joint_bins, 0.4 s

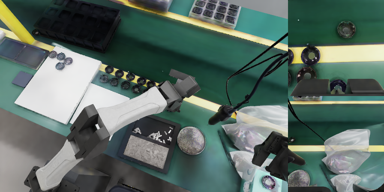R joints 0 72 71 -41 -1 0, 340 -303 227, 74 1 -67, 1 -100 0, 73. L joints -36 142 125 -49 -16 -31, 453 3 24, 48 0 -88, -3 -100 -1, 3. Camera 151 -3 762, 38 16 -91, 38 -93 0

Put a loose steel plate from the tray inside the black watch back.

128 128 128 128 128 128 254 128 128 128 128 128 128 0
